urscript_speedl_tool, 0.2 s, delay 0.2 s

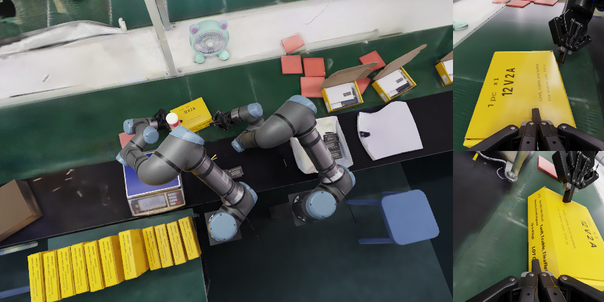R -72 1453 541, -78 63 -1, -38 -47 80, 0. L -252 1423 540, 69 64 33, 44 0 -90, 0. Camera 1485, 1 97 25, 100 -1 0

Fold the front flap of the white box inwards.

speedl(in_tool([-0.007, 0.006, 0.006, 0.00, 0.00, 0.00]), a=5) # right
rq_move(255) # right
speedl(in_tool([0.000, 0.000, 0.000, 0.00, 0.00, 0.00]), a=5) # left
rq_move(255) # left
